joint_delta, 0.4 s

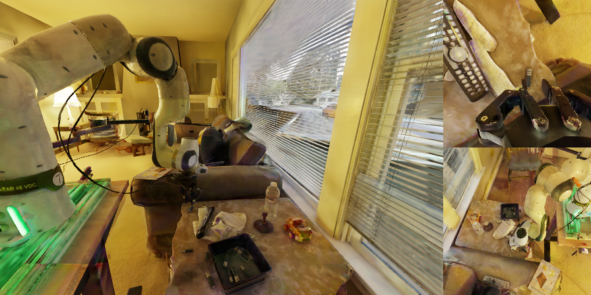R joints 27 58 5 -116 -29 172 9, 402 313 53, -3 2 -100, -77 64 3, 34. Camera 357 -489 587, 24 93 -28, 97 -25 2

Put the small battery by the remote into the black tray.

R527517479521508504527499
